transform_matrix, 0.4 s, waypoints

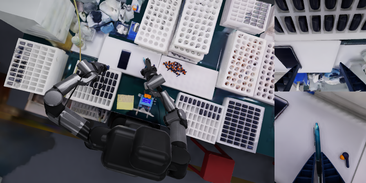R 515 66 62, 49 30 -82, 53 -85 0, 12. L 428 399 140, 34 0 -94, 0 100 0, 89. Camera 245 76 1287, 5 1 -100, 27 -96 1
right matrix: 0.694 0.527 0.489 0.515 0.434 -0.850 0.299 0.066 0.574 0.005 -0.819 0.062; gripper: 0.012
left matrix: -0.940 0.001 0.341 0.428 0.002 1.000 0.003 0.399 -0.341 0.003 -0.940 0.140; gripper: 0.089

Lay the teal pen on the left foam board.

right matrix: 0.701 0.515 0.493 0.518 0.424 -0.857 0.293 0.072 0.574 0.004 -0.819 0.056; gripper: 0.005
